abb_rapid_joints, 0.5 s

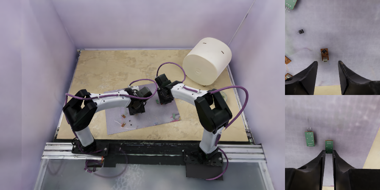R joints 36 107 67 -29 6 15, 309 -91 23, 33 12 -94, 34 -94 0, 12. L joints -49 101 62 -41 -18 -65, 229 67 31, 33 6 -94, 28 -96 4, 38. Camera -139 -23 915, 48 7 -87, 8 -100 -3
T_ROB_R: MoveAbsJ [35.8,106.7,66.8,-29.5,6.0,14.7], vmax, fine, tool0;
T_ROB_R: g_MoveTo 12.5;
T_ROB_L: MoveAbsJ [-49.5,100.8,62.5,-40.7,-17.6,-64.8], vmax, fine, tool0;
T_ROB_L: g_MoveTo 37.7;

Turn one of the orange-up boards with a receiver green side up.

T_ROB_R: MoveAbsJ [35.8,106.7,67.0,-29.4,6.4,14.6], vmax, fine, tool0;
T_ROB_R: g_MoveTo 0.0;
T_ROB_L: MoveAbsJ [-49.8,102.3,62.4,-41.2,-19.2,-66.4], vmax, fine, tool0;
T_ROB_L: g_MoveTo 37.6;
